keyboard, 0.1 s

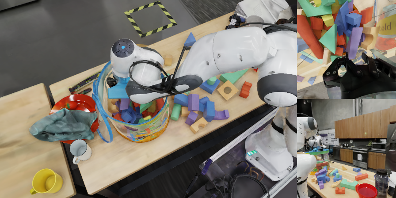R -106 882 494, -8 99 12, -100 -8 -4, 58. Camera 1030, 0 89 45, 100 0 0

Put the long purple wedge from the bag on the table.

> x1
